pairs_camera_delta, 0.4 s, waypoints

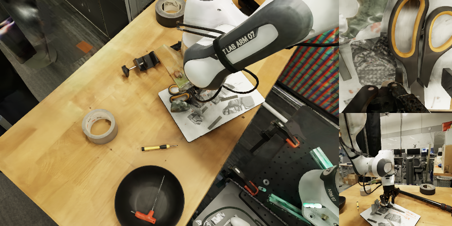R 72 -89 752, -1 45 89, -49 -78 39, 44. Camera 656, 0 -45 -89

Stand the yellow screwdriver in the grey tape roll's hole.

position x=-13 y=+0 z=-73 rotation rx=+0.2 ry=-11.3 rz=-22.7 grip=-13
